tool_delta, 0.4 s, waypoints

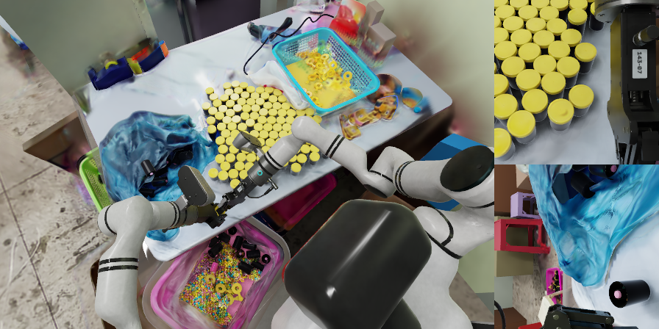R -72 747 232, -68 57 -47, 47 82 32, 6. L -80 744 228, 43 85 30, 56 0 -83, 33. Camera 838, 0 89 45, 100 0 0

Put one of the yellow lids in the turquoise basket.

R500500500499500500494 L500500497500500500513
